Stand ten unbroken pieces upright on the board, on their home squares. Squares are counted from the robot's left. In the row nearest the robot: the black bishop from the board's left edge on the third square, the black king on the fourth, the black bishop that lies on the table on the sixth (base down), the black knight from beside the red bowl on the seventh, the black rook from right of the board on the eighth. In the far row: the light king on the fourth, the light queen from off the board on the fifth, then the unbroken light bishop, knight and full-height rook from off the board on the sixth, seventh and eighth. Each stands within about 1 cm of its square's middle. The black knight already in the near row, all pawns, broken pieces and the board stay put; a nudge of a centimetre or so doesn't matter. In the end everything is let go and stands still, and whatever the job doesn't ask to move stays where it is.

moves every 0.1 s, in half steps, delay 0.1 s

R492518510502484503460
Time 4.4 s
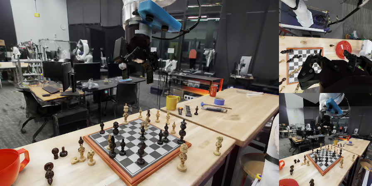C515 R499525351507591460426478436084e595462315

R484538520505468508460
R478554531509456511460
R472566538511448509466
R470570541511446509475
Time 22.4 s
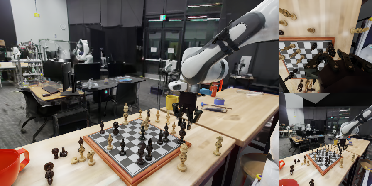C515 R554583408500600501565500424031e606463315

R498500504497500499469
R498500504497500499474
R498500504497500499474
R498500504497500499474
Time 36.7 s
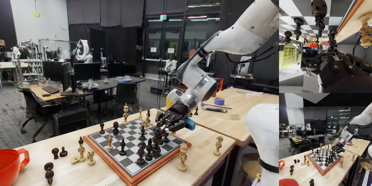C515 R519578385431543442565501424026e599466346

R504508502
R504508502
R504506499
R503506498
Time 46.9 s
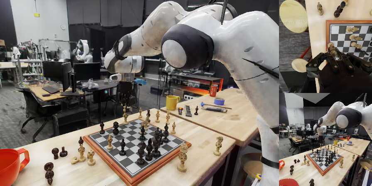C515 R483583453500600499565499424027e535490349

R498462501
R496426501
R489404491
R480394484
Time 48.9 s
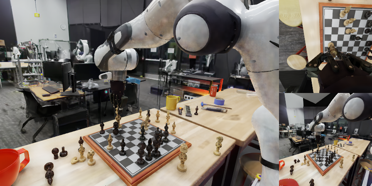C515 R475579434503600498566496425027e539483340

R482522517506502506490
R480518518506502506490
R480514518504502507490
R480512518503502505490
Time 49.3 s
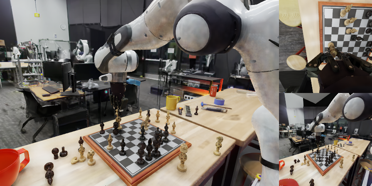C515 R475581434503600498566497425027e539483340

R480510518503502505490
R480510518503502505490
R482510517503502505490
R487510513
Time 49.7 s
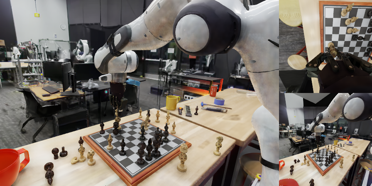C515 R474581435501600499566498425027e538483340

R492506510
R496500508
R496496505
R497496502
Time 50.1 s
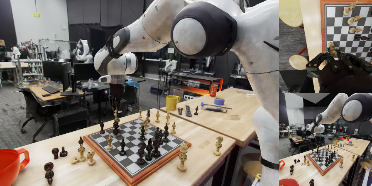C515 R473583436500600500565500424027e537484340

hold
hold
hold
hold
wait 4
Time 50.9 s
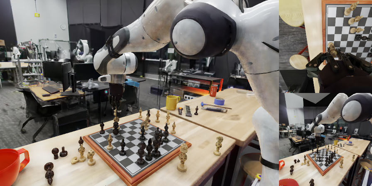C515 R472582436500600500566500424027e537485340

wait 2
R503500498499500498514
R502498499500500500512
R502498499500500500512
R500498500500500500506
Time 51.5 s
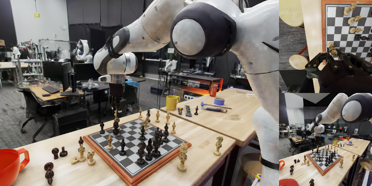C515 R473583436500600500566500424038e537485340

hold
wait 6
R502464499
R502428499
R497406492502496499500
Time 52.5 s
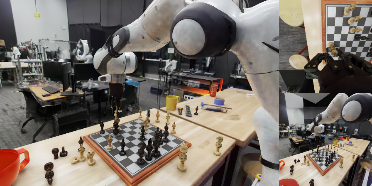C515 R472581436500600499566499425038e538484340

R497394481504492499500
R489414454508482497500
R483438430512474497500
R476472413514468496500
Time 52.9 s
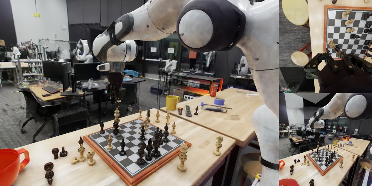C515 R469566434499600502571502429038e542480338

R475498404516464495500
R476518406518462498500
R480526408518460498500e559458466
R481528409517460501500e562458474
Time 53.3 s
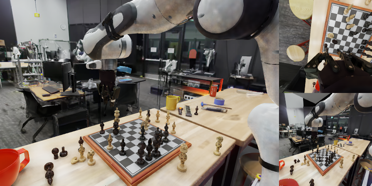C515 R463566420502600509582504443038e546476332

R480526408516458502500
R478522404516458502500
R476520401516458502500
R472522399514458503500
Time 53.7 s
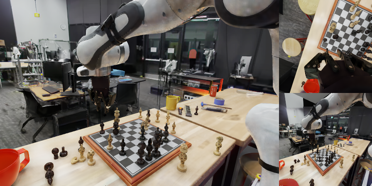C515 R460568410502599517591505458038e549473328

R472524399514458503500
R471524402514456503500
R471524402517456503500
R471524402515456505500
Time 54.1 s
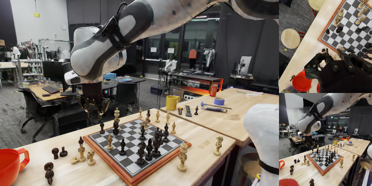C515 R453572396498597525598507480038e553471324

R472524399514456503500
R471524397514456503500
R471524397514456503500
R469524398514456503500
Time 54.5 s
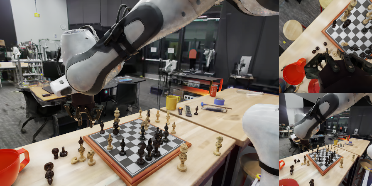C515 R449574385495595531600507497038e555470322

R471524397514456503500
R469522398514456503500
R468522397514454503500
R468524397513454501500
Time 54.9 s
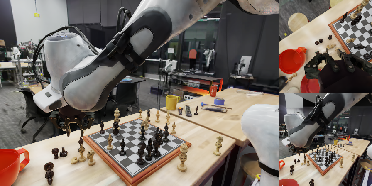C515 R443577371488592537598505520038e555470318

R469526398513454501500e504498492
R479522425508466502500e505498497
R479522432508470502500
R480522441508472504500
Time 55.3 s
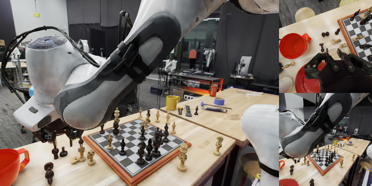C515 R439580359483591539593502536038e554470316

R479522442509472503500
R484524451507476503500
R486528454507480503500
R487528458505482504500
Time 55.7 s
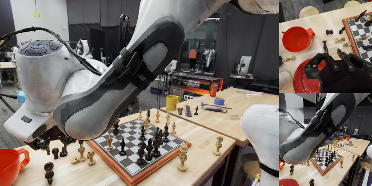C515 R436581354480589540590500544038e554471315

R488528460504482502500
R491528461504484502500
R492526462504484502500
R492526462504484502500
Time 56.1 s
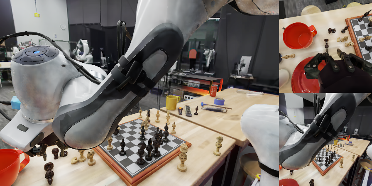C515 R435583352478589541588499548038e552472314

R492524462502484503500
R493524464502486503500
R495520470502488503500
R497516473502488503500
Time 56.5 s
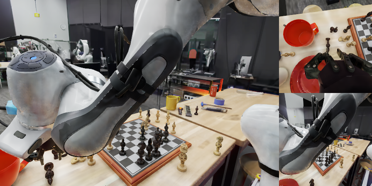C515 R434585350477588541586499550038e551472313

R498512475501490504500
R498510475501490504500
R498510475501492504500
R499510477501492504500
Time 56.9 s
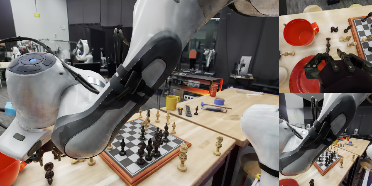C515 R434586350476588541585499552038e551473312

R503510479499494503500
R503508486
R503502493
hold
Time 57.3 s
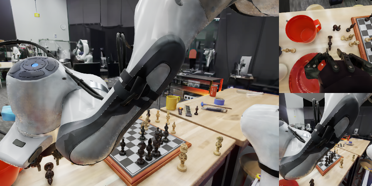C515 R434588347474588541584499555038e551473312

R499496503
R499496503
hold
hold
